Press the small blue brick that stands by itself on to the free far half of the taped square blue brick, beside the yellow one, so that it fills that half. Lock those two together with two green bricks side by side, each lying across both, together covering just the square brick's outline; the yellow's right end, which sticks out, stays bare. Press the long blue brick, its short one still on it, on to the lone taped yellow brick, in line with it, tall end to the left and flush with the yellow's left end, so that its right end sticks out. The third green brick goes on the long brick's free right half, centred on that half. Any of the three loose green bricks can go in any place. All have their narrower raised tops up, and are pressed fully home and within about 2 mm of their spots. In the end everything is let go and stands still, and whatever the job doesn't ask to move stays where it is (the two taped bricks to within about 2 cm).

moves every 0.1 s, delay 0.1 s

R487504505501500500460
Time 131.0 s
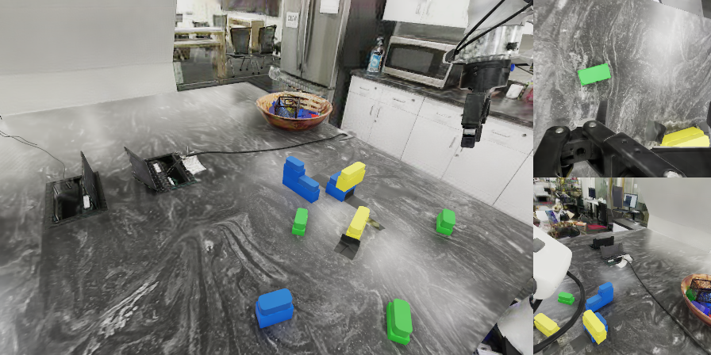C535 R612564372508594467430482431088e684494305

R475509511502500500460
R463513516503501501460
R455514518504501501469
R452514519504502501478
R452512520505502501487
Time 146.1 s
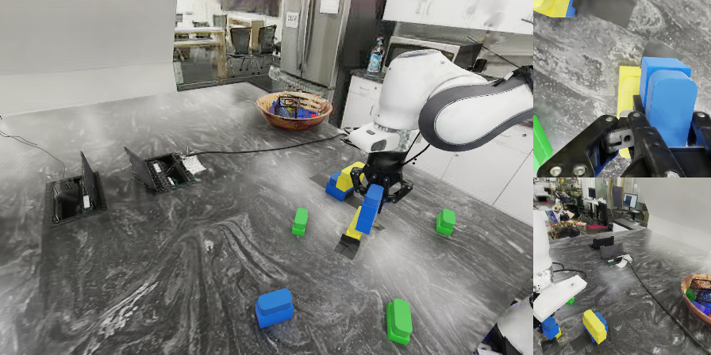C535 R571607371503600496587495450032e661489318

R489491512504500504490
R489491512504500504490
R491491510504500504490
R493492507503500502490
R496494504
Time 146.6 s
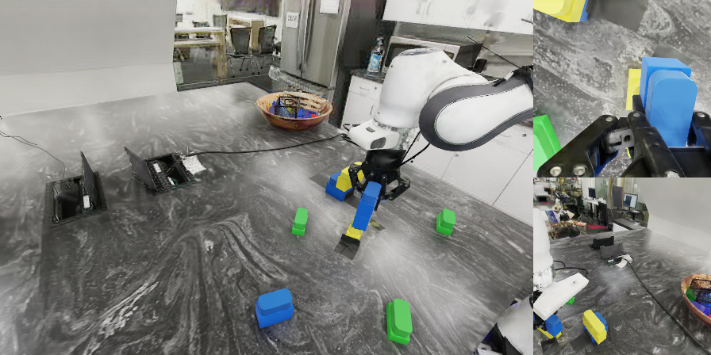C535 R569606374500600499587499451032e661489318

R498496501
hold
hold
hold
hold
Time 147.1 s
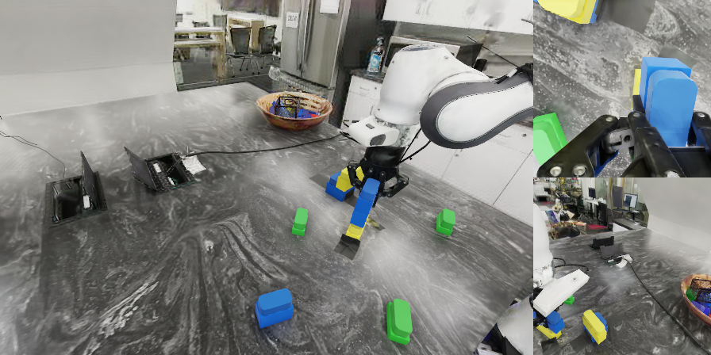C535 R568605374499600500587501451032e661489318

hold
R501503500501500499490
R502506500502500498490
R501508500
R501510499
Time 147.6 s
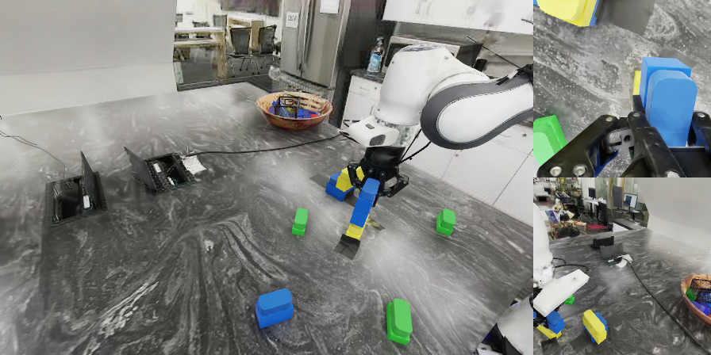C535 R568605375500600502587500451032e661489318

R500511499
R500511499
R499509500
R498508500
R498507500
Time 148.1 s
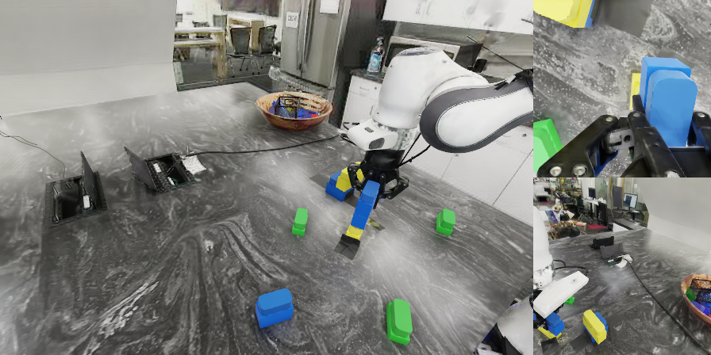C535 R569606375502600502587499451032e661489319

R498507500
R498507500
R499507500
R499505500
R500503501
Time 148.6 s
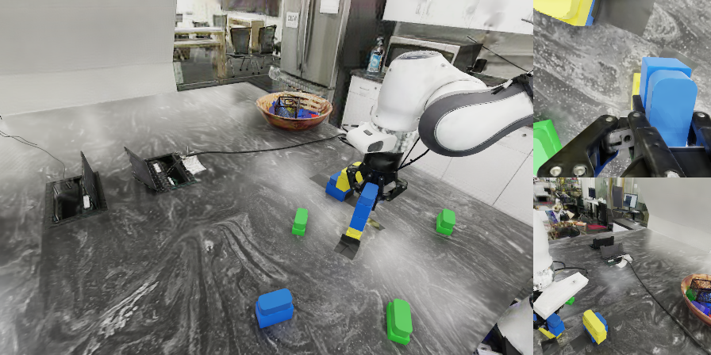C535 R568608374501600502587500451032e660489319

hold
R501501502
R501502502502500500490
R501504501
R501507501502500499490
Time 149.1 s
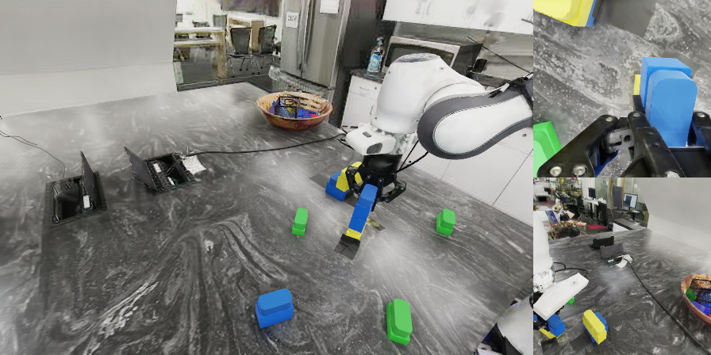C535 R568609375501600503587500451032e659489319

R501509500502500498490
R502512500503501498490
R502514501503501498490
R502513500
R503514500501500498490
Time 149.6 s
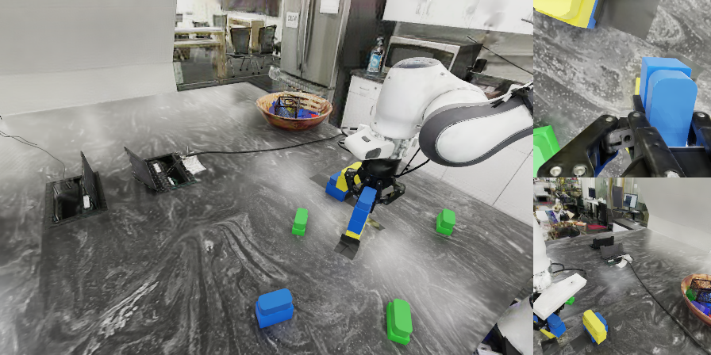C535 R568610375502600506587501451032e659489319

R503515501501500497490
R503514501
R502511500
R502509500
R502507500
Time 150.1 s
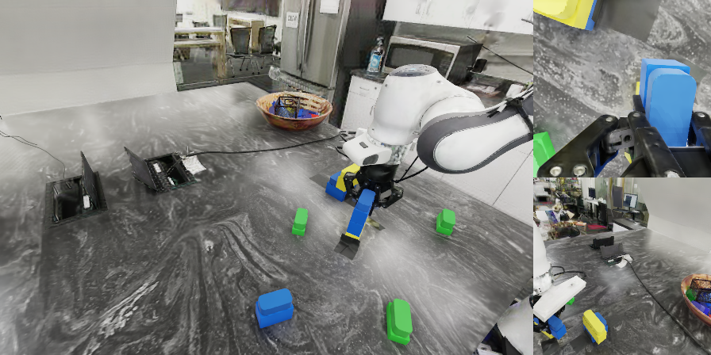C535 R568613375503600508587501451032e657489320

R502506499
R502506499
R502506499
R502506499
R502506499
R502506499
R502506499
R502506499
R502506499
R502506499
R502503499
R502501499
R502501499500500499526
R502501499500500499526
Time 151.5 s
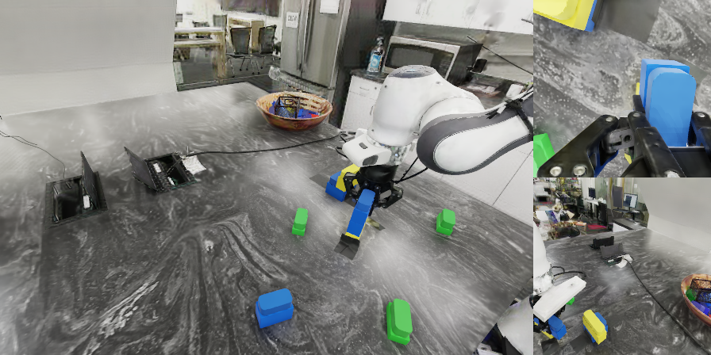C535 R568613375504600508587501451032e657489320

R502501499500500499526
R501499500500500500518
R500495501500500500510
R499494501
R499494501
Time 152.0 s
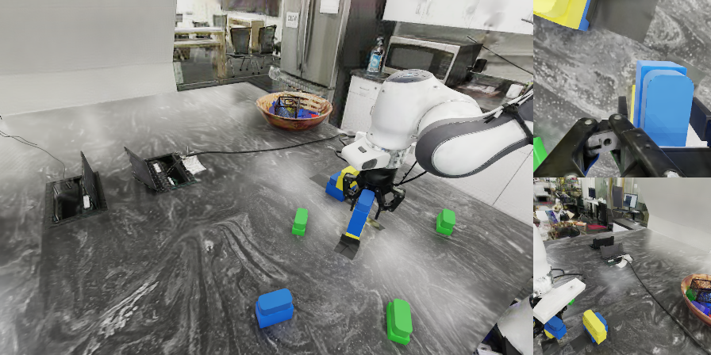C535 R569615375505600508587499451058e656489320

R499494501
R499494501
R500495500
R501497499
R502499499
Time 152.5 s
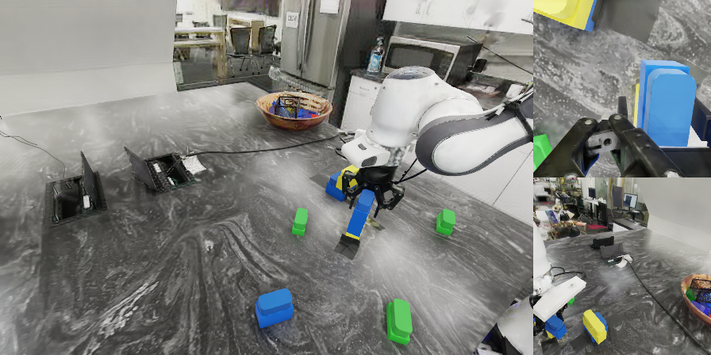C535 R568613375504600509587501451058e656489320

R503500499
R502486499
R501471499
R500458500
R499451499
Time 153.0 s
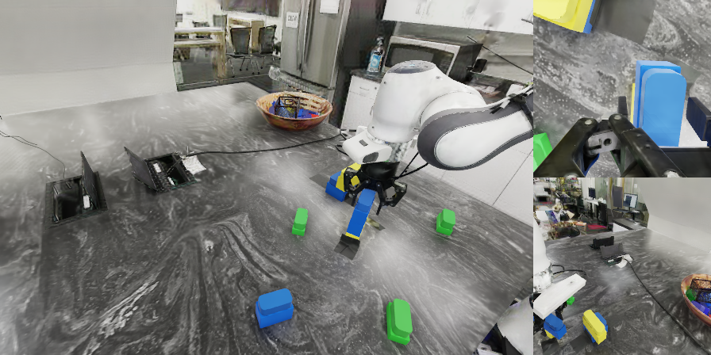C535 R569609376506599508587499450058e658489319

R497451496499500502531
R495453492499500501531
R489465485498507501528
R482475479497514502519
R476487474497521502510
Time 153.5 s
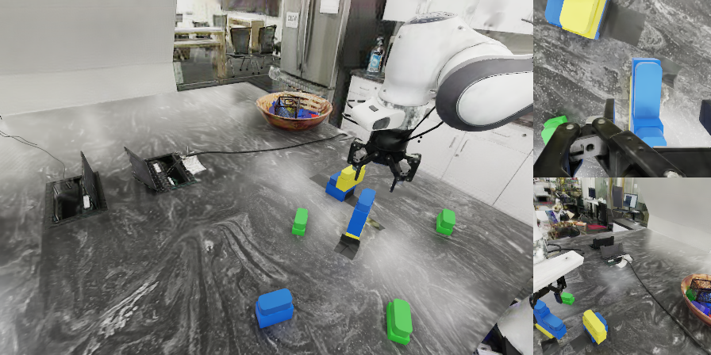C535 R568591375506599510584501445087e665490314

R473495471497524501500
R471501471497526501500
R470504472496526501500
R469507473496527501500
R469508473496527501500
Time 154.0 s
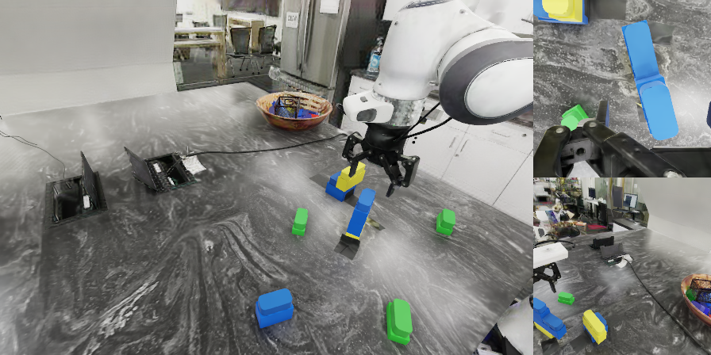C535 R561588366506600508565502424088e663490314

R469508473496527501500
R469507472496527501500
R469507472496527501500
R469507472497527501500
R469507472497527501500
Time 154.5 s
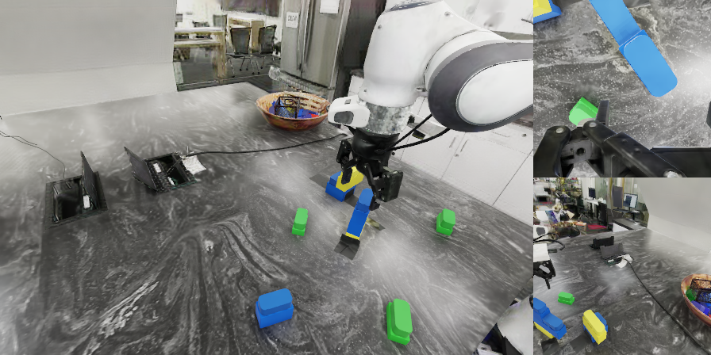C535 R553589358506600505537503407088e658489315

R469507472497527501500
R469507472496527501500
R468508472496527501500
R468508472497527501500
R468508472497527501500
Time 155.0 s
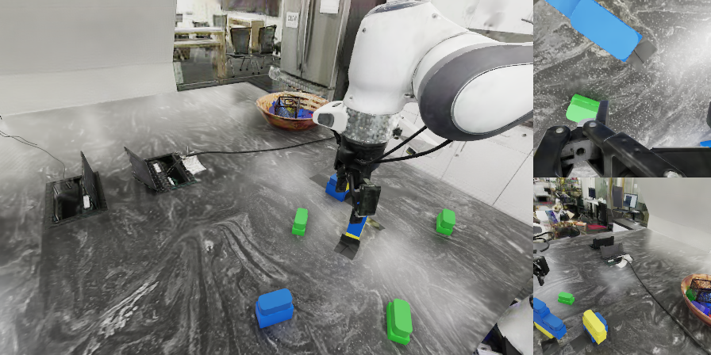C535 R544590349505600503501503400088e652490316

R468508471497527502500
R468508471497527502500
R467509471497527502500
R466509471497527502500
R466510471497527503500
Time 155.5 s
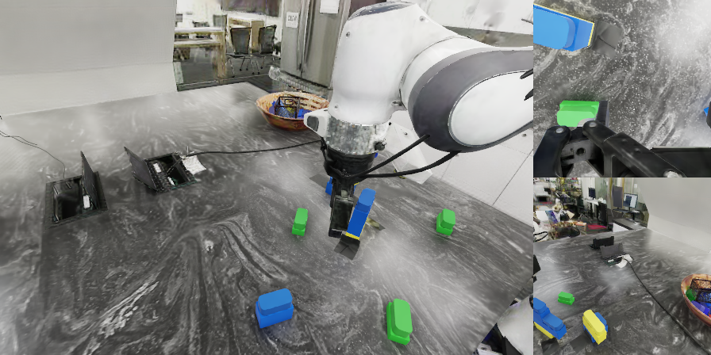C535 R537591341505600502472503404088e647490318

R465510471498527503500
R466510472498527502500
R466509472498526502500
R466509473499526502500
R466510474499526502500
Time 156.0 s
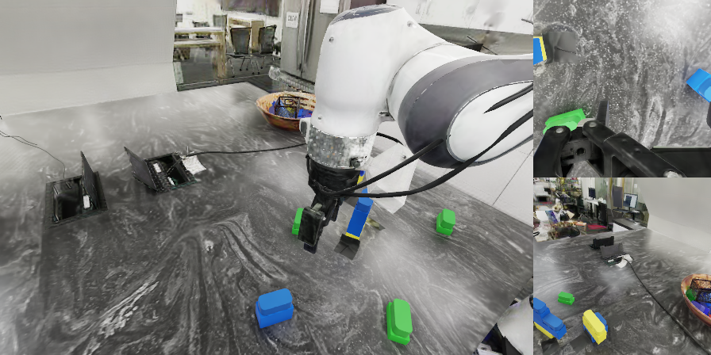C535 R528591331503600500442501419088e641491319

R466511475500526501500
R467511475500526501500
R466512475500526501500
R467513474500526501500
R468516475500526501500
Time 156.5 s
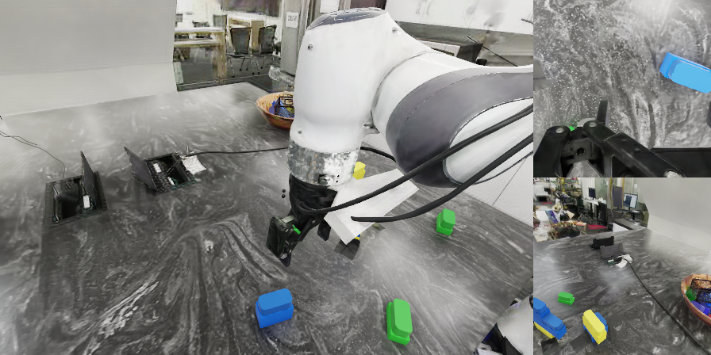C535 R519592323502600500418501442088e635493321

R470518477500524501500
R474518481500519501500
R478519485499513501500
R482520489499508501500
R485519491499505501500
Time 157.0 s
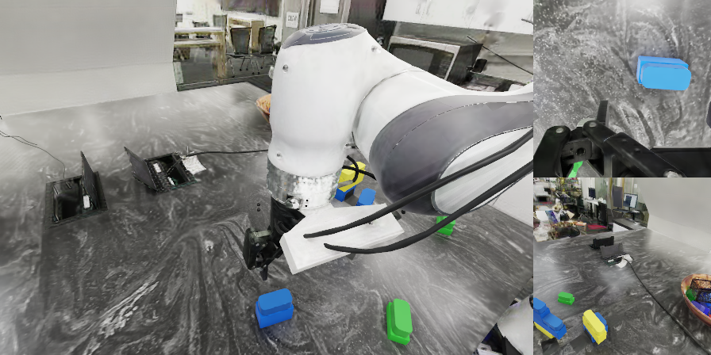C535 R513596317501600500407501464088e628496322

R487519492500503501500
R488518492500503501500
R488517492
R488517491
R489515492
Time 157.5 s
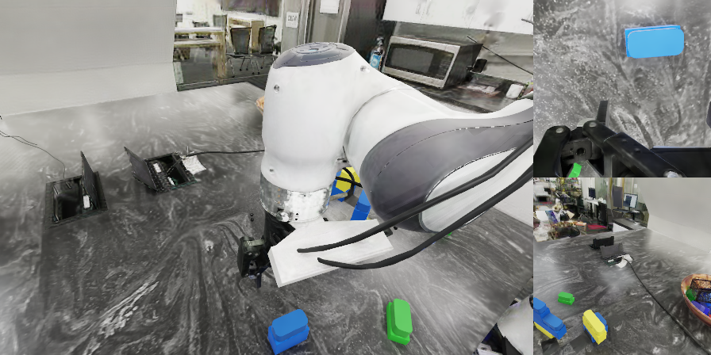C535 R511600315501600501405501468088e625497322

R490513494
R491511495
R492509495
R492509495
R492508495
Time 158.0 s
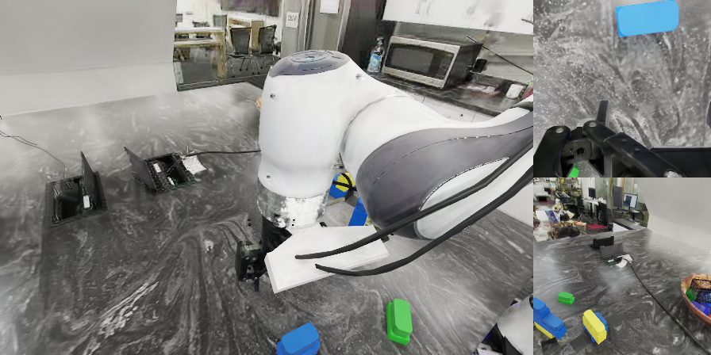C535 R510601315501600501405501468088e624498322

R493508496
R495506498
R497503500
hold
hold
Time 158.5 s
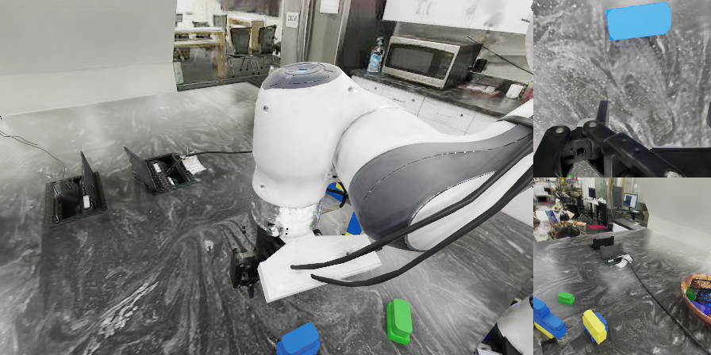C535 R508603314500600500405500469088e622499323

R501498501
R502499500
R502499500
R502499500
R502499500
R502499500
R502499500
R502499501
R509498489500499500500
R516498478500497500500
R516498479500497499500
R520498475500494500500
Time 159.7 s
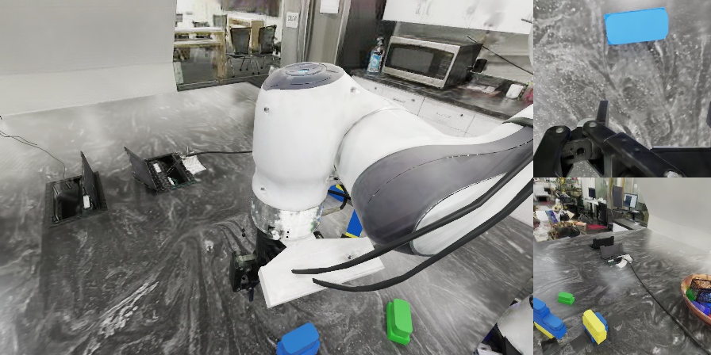C535 R509603311500600500406500467088e622498322

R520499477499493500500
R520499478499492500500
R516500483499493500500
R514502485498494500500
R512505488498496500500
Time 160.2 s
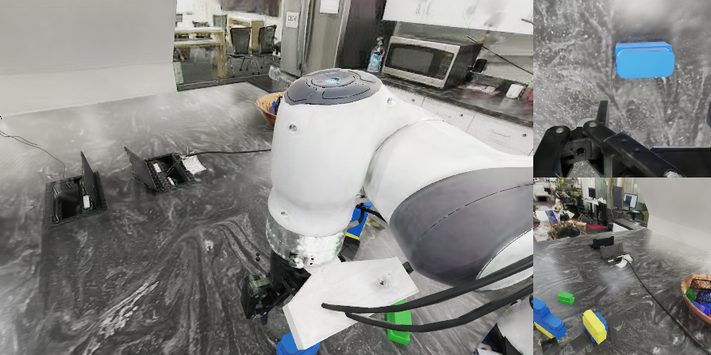C535 R513602303501600502408501461088e626497319

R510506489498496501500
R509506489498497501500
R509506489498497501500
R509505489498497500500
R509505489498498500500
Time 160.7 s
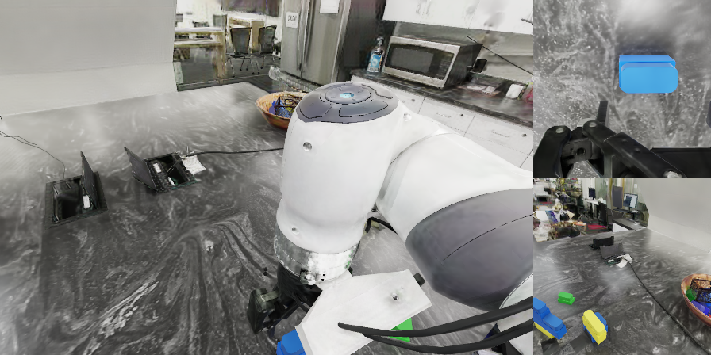C535 R516604300501600502409501458088e626496319

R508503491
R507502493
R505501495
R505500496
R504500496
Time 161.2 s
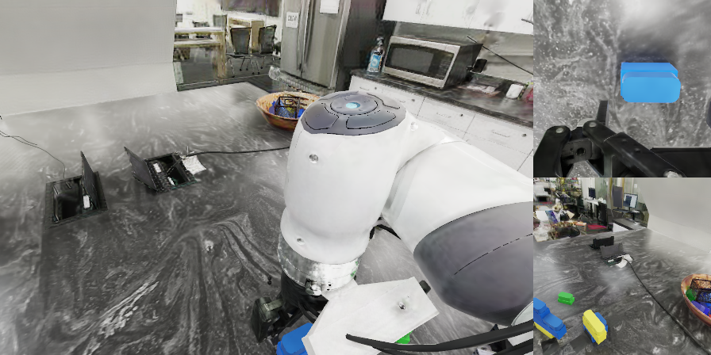C535 R517605299501600502410502457088e627496318

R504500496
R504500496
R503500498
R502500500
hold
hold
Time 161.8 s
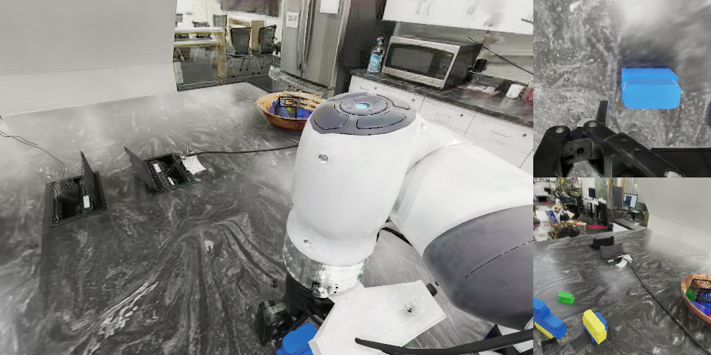C535 R518605298501600500410501457088e628496318

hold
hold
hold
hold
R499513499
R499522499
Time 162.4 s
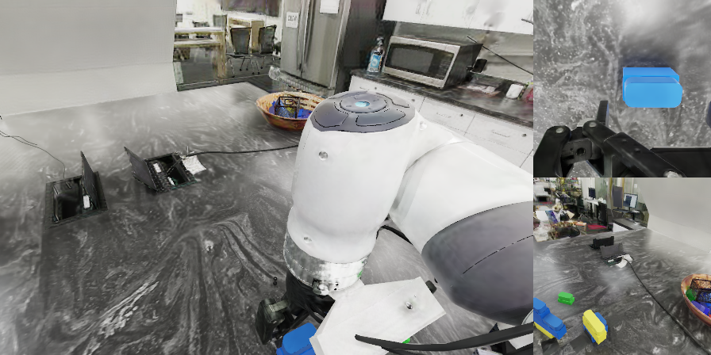C535 R518605298500600500410500457088e628496318

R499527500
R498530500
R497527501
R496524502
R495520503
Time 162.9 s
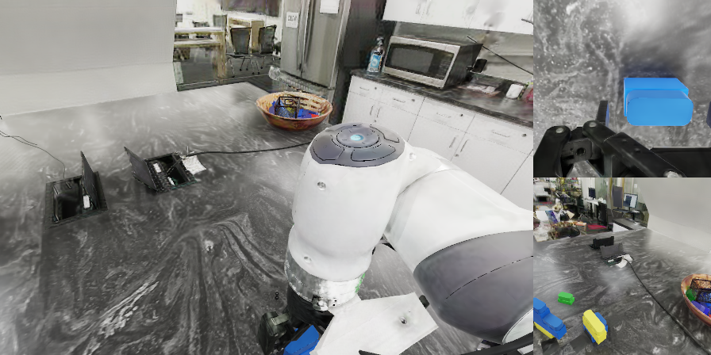C535 R519613297501600498410500456088e626497319

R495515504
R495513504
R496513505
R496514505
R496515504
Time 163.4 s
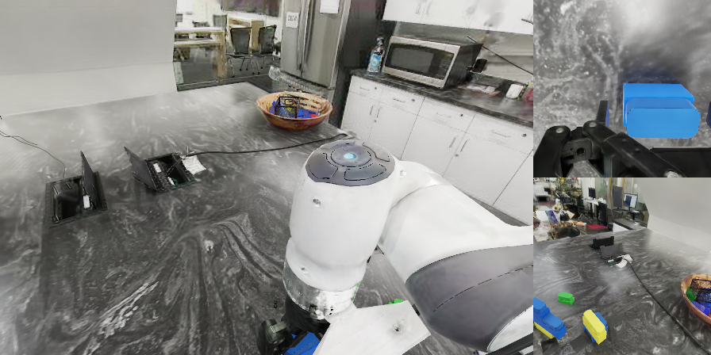C535 R519617297501600498410500456088e624498319

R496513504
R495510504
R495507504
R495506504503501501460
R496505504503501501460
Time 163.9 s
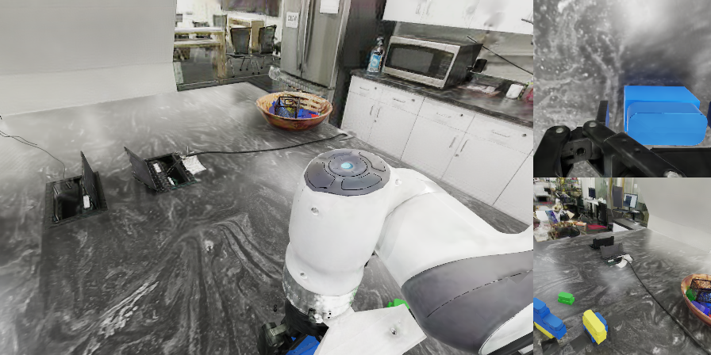C535 R519619297501600498410500456087e623498320

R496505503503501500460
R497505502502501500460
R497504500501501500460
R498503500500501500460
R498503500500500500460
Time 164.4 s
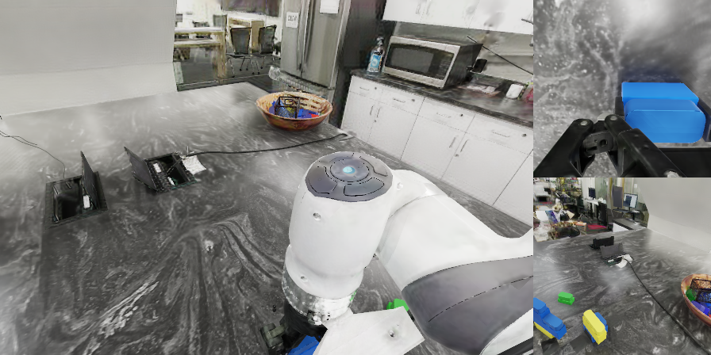C535 R518620298500600500410500456063e622498319

R498503500500500500460
R498503500
R498503500
R498503500
R498503500
R498503500
R498503500
R498503500
R498503500
R498503500
R498503500
R498503500
R498503500
R498503500
R499503500
R499503500
R499503500
R499503500
R499489500
R499475501
R502464509
R506454516500498499490
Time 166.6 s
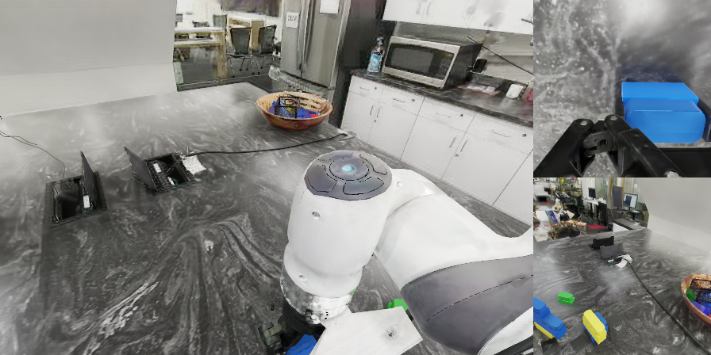C535 R517619298499600500410499457063e623498319

R514453526500497498490
R520455533499496498490
R524463538498496498490
R527470541498496499490
R530476541498495499490
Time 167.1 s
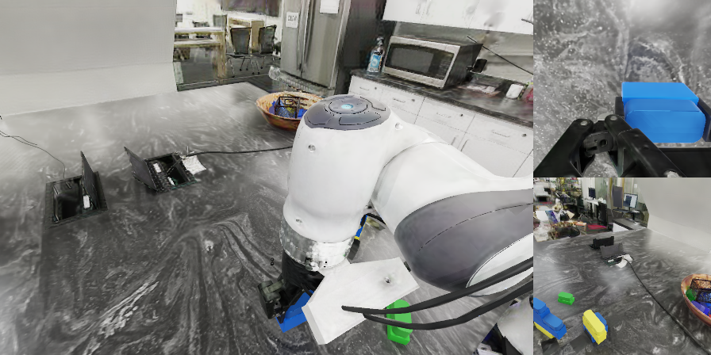C535 R517608309499600501410500456063e628496320

R532479540499495498490
R532479539499495498490
R532479538498495499490
R531479538498495499490
R531480538498495499490
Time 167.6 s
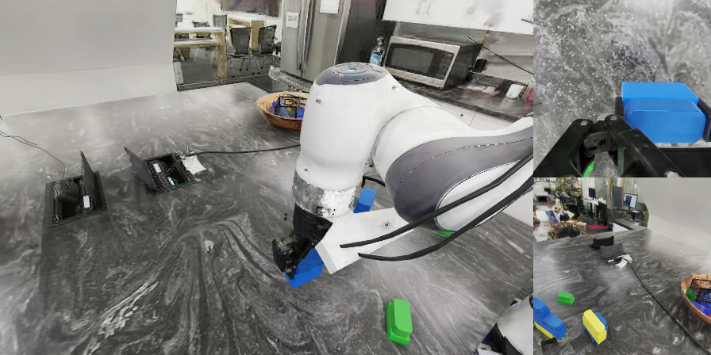C535 R523604326499600502412500452063e634493321

R531480538498495499490
R531480537498495499490
R530480536497495499490
R530480535497496499490
R529480534497496499490
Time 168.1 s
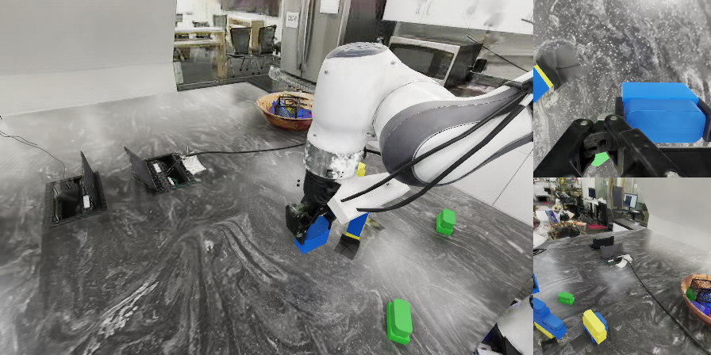C535 R529601344500600502414501449063e639492322

R529480534497495500490
R528480534497495500490
R528480534497495500490
R528480533497495500490
R527480532497495500490
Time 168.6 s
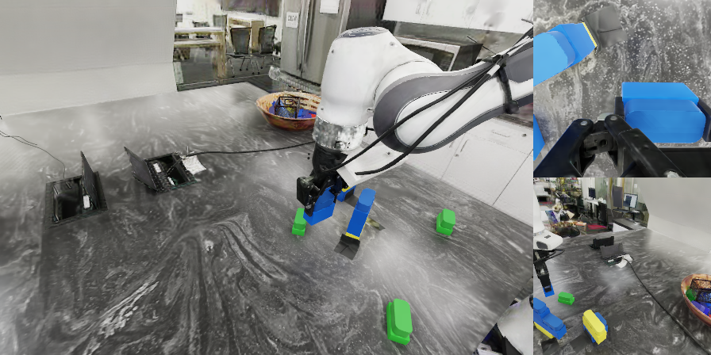C535 R535598361500600502415501447063e642491323

R526480532497495500490
R525480532497495500490
R523479532497495500490
R522478533497495500490
R520478533497495500490
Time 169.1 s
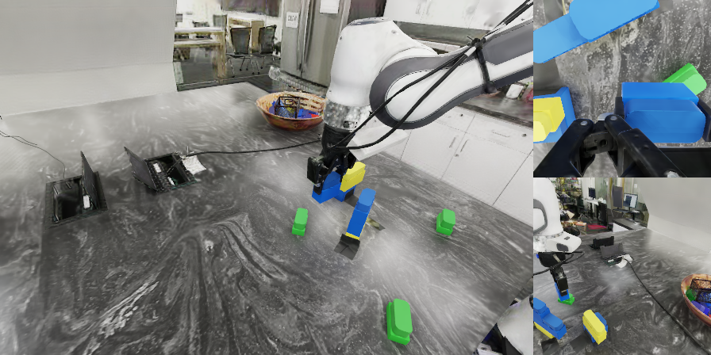C535 R542596377500600503417502444063e645491325

R520478534497495500490
R519479534496494500490
R518480535496494500490
R516481535496494500490
R515482535496495500490
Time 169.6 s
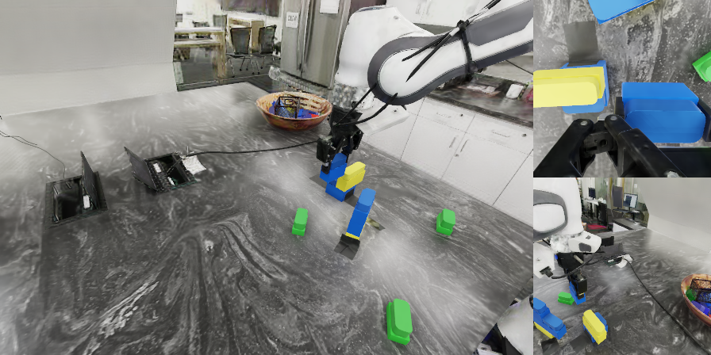C535 R549591393500600503419502441063e645491327

R514484535496495500490
R514485535496495500490
R514492534496494500490
R514498533496494500490
R509498520496495501490
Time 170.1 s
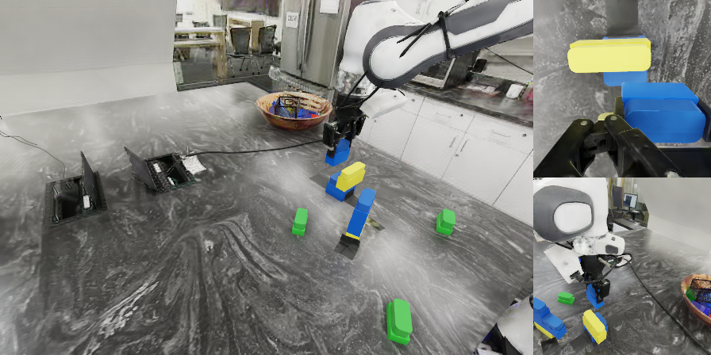C535 R555590409501600503421502439063e643492332

R506507511496496501490
R503511503497496502490
R501514499497497502490
R500509497497497503490
R501507495497497503490
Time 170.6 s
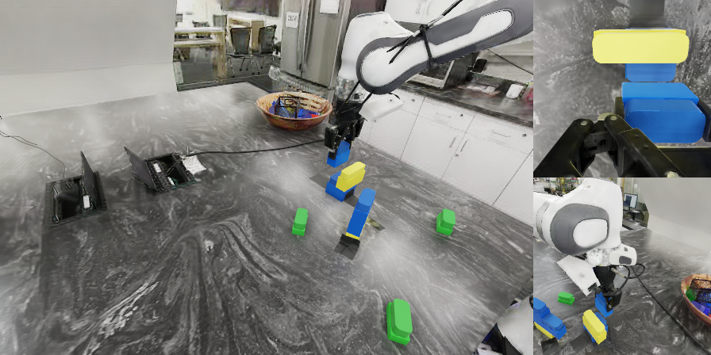C535 R558596415503600502422503437063e640494335

R501505493498497503490
R501504492498498504490
R501503491498498504490
R502503491498498504490
R502502491498498503490
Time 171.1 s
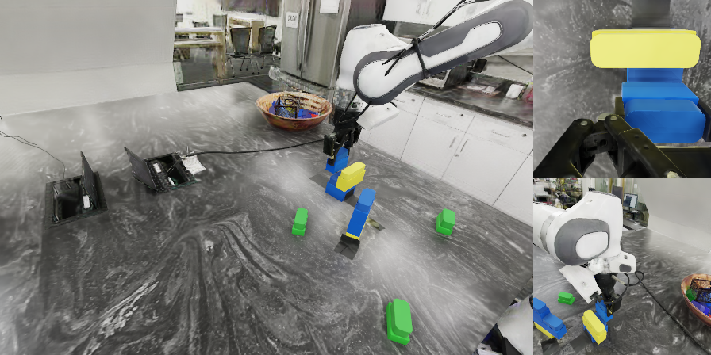C535 R558601416503600502423503437063e639494337

R501502491497498503490
R501501492497498503490
R500498492498498503490
R500495493498498504490
R500493493498498504490
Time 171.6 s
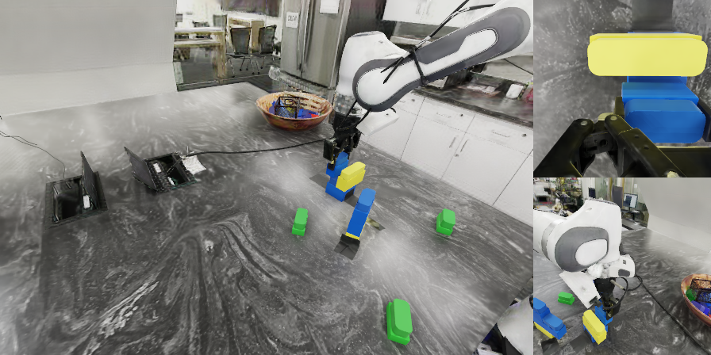C535 R559604415503600501423504437063e638495337

R500492492498498504490
R500492492498498504490
R500491492498498503490
R501491493498498503490
R502492494
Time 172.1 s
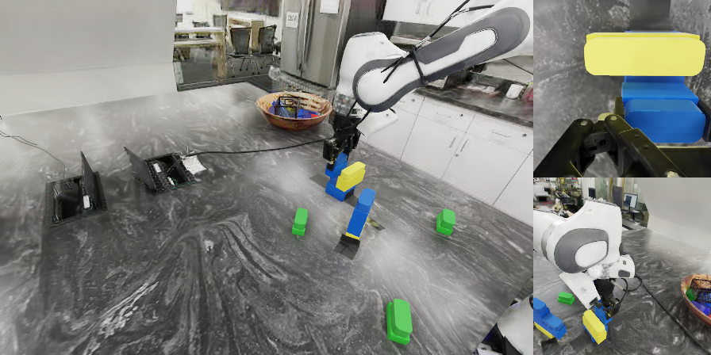C535 R558604415501600500423501436063e639494337

R503494494
R502497495
R501499497
hold
hold
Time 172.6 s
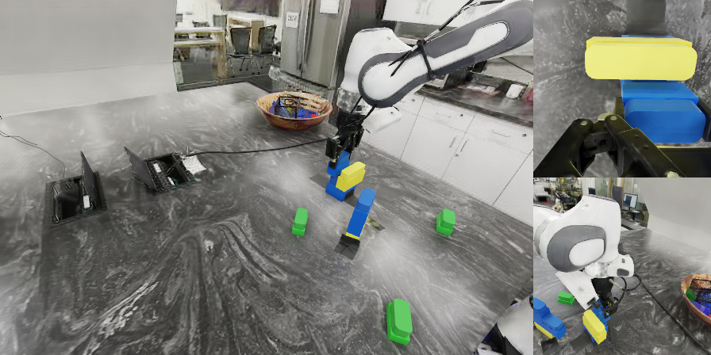C535 R559602413499600500424500435063e641494336

hold
hold
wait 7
R499500502
R499499501
R501502499
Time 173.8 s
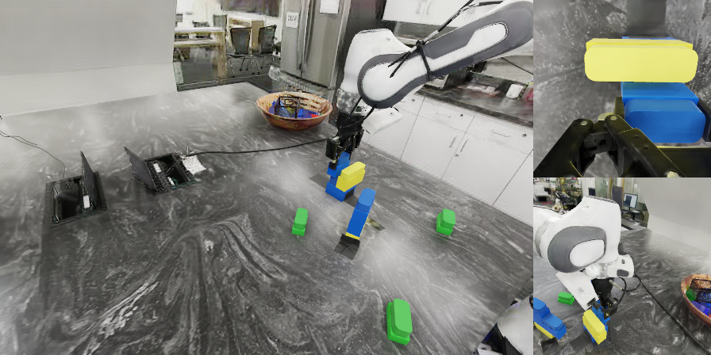C535 R559603413500600499424500435063e640494336

R504505496
R505507495
R506508494
R505508494
R504507495
R503505497
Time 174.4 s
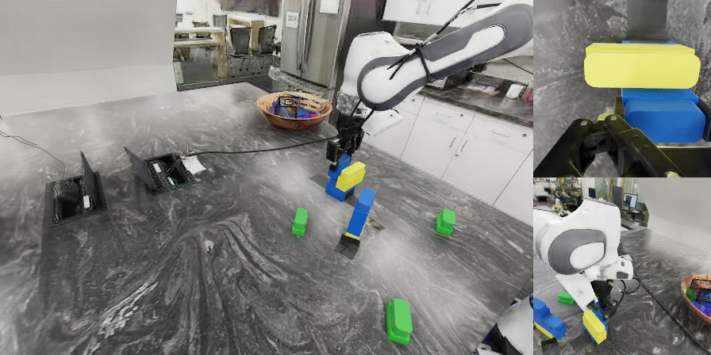C535 R560604412501600499424500435063e640494336

R502504498
R501504498
R501504498
R501504498
R501503498
R501502498
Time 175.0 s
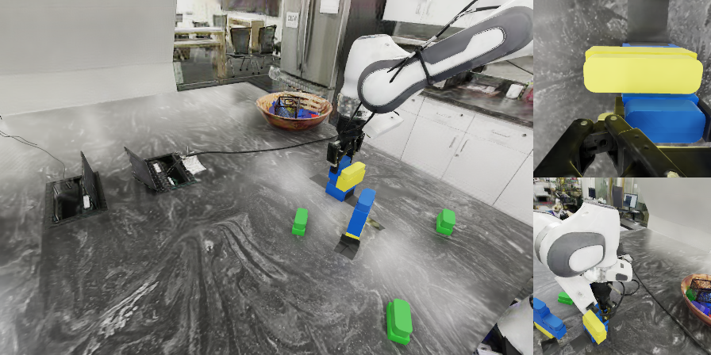C535 R560606412501600499424500435063e640494336

hold
R500499498
R500498498
R500499499
R500501499
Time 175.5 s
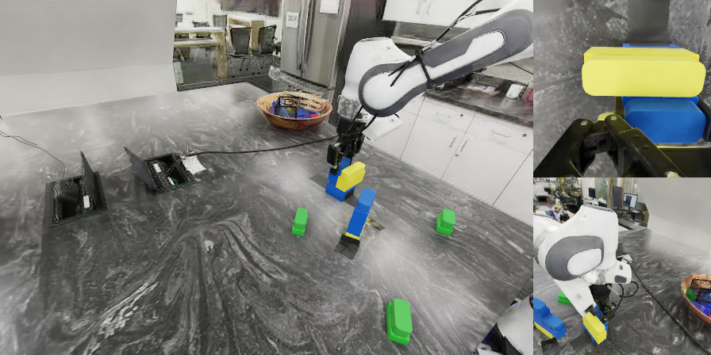C535 R560607412500600499424500435063e640494336

R501505499
R501507499
R500506499
R500507500
R499508500
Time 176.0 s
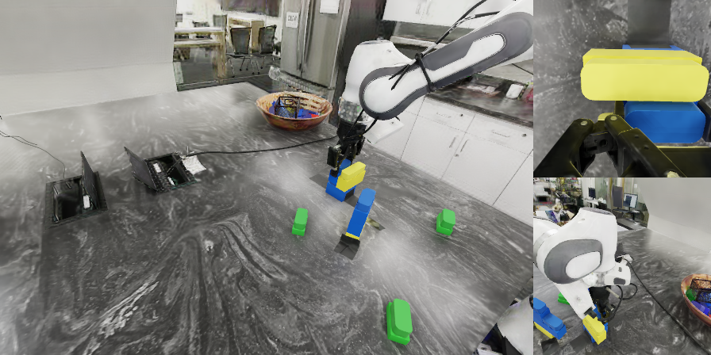C535 R561608411500600500424500435063e640494336

R499510501
R498512501
R498510501
R498508501
R498506501
